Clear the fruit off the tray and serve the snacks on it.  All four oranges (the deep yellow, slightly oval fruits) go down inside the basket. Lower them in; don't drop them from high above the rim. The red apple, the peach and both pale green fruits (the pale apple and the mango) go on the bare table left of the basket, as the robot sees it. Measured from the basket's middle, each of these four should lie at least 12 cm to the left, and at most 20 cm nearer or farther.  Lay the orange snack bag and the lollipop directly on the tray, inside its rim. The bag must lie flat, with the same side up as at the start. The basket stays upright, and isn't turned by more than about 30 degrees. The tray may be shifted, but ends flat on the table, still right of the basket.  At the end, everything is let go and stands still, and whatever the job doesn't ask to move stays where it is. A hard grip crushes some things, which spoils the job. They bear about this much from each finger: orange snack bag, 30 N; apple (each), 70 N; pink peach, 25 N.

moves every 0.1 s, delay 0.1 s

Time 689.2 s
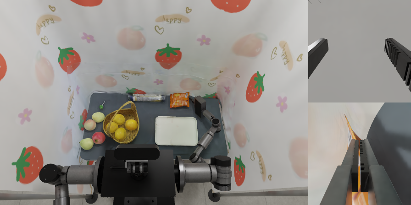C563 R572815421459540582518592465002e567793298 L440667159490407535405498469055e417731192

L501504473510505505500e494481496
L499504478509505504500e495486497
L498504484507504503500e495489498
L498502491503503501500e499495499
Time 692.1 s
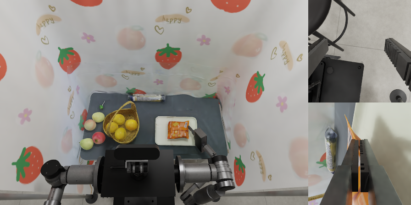C563 R565813358461543582519590462002e547789245 L421848183510596475401507487055e403705189

L469494615538499512500
L470483619539497511500
L474471618539496509500
L478462618539496507500
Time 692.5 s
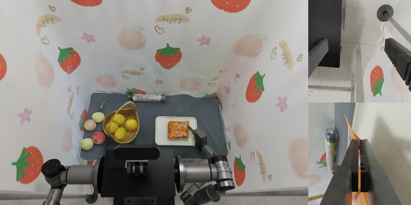C563 R565813358461543582519591462002e547789245 L407842234493594533401498485055e403701190

L480453616539494505500
L482446614540492504500
L484438609541491501500
L485431608542490498500
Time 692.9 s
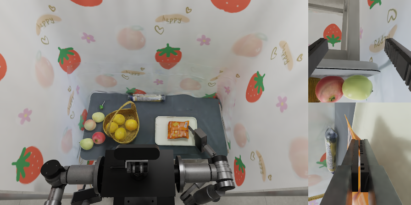C563 R565813358461543582519591462002e547789245 L399818284482557580404505474055e405714189

L487425603543490494500
L488420600544491491500
L492419594542494489500
L495418589540497488500
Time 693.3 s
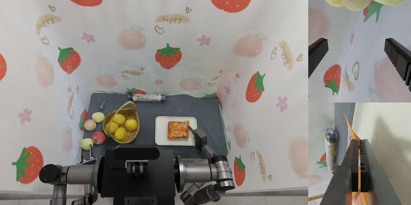C563 R565813358461543582519591462002e547789245 L394785328473501596410535474055e407746196

L500422583533501490500e502596555
L504425579528503493500
L510431579519505499500
L515436581511507504500
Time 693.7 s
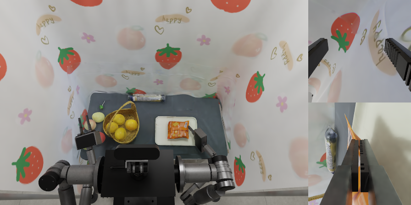C563 R565813358461543582519591462002e547789245 L395754364476466591414550496055e408781222

L516455575502506510500
L516472569494504516500
L512493561487503518500
L509506554483501518500
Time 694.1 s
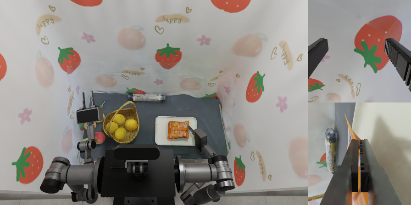C563 R565813358461543582519591462002e547789245 L402742394489470595405531499055e409797256

L506521545479501517500e505502553
L504530538476501516500
L504539527474502515500
L505544519474503514500
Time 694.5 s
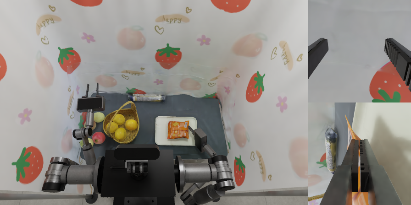C563 R565813358461543582519591462002e547789245 L404753410495499600400507495055e410798276

L506550509472504512500
L507553501470505510500
L509554490469506509500
L510554481467506508500
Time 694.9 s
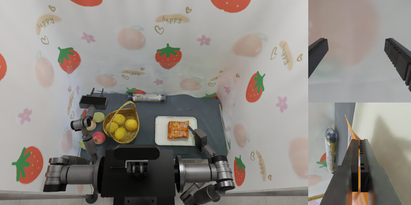C563 R565813358461543582519591462002e547789245 L407780412498548588401486505055e413793296

L508551474464507508500
L506547469462507507500
L492534472461506508500
L479521478460505509500
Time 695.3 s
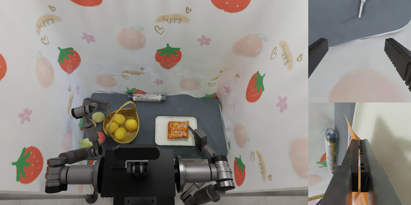C563 R565813358461543582519591462002e547789245 L408800400498585552404484523055e414784311

L478506487471502507500
L481494494482500504500
L490496497492500502500
L498497501
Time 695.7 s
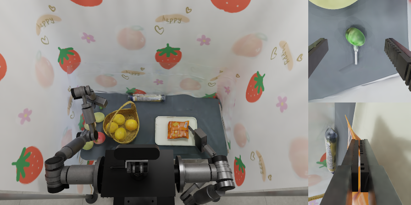C563 R565813358461543582519591462002e547789245 L400803395491598516406486531055e409771329

L500500500
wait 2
L502511504
L504523508
L504527509
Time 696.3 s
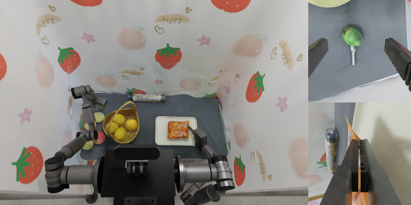C563 R565813358461543582519591462002e547789245 L401808397490598516406486532055e409771328

L503528509
L502525506
L500521504
L499518503
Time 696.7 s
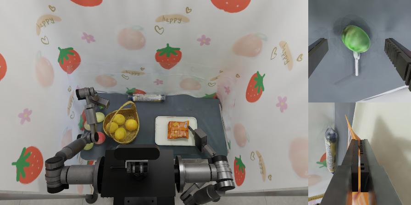C563 R565813358461543582519591462002e547789245 L401818400490598516406486532055e409774326

L499517502
L499509501500500500494
L499502500500500500494
L500500500500500500488
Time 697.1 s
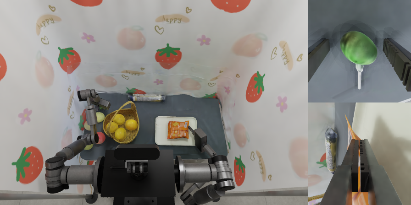C563 R565813358461543582519591462002e547789245 L401823400490598515406486532051e409775325

L500500500500500500488
L500500500500500500488
L500500500500500500488
L500500500500500500488
